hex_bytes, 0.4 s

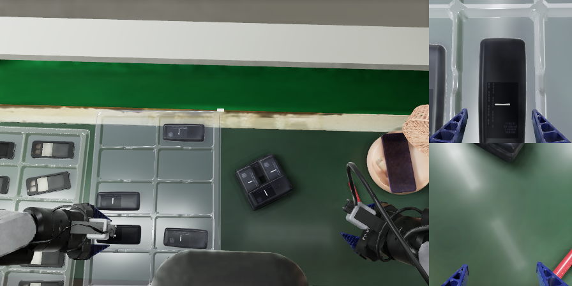R 306 1010 53, -43 87 25, 50 0 87, 57. L -259 1083 32, 53 85 -1, -2 0 -100, 57. Camera 1125, 0 97 23, 100 0 0

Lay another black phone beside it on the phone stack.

8008008008008008007207B480390880080080072D
